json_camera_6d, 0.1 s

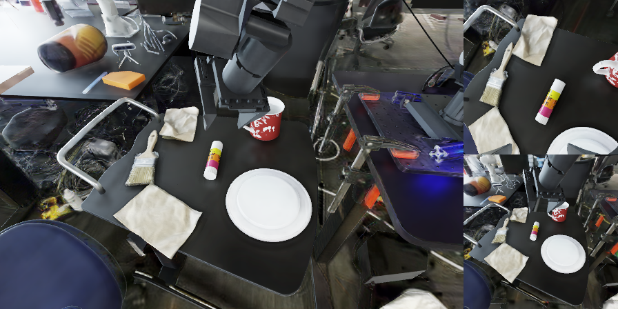R -14 -58 437, -38 25 89, 91 -9 41, 69. Camera 438, 0 -71 -70
{"arm": {"position": [-0.014, -0.058, 0.437], "rotation": [-0.188, -0.962, 0.195, 0.906, -0.094, 0.413], "gripper": 0.069}}

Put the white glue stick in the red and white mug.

{"arm": {"position": [-0.017, -0.028, 0.460], "rotation": [-0.101, -0.966, 0.238, 0.958, -0.030, 0.286], "gripper": 0.069}}
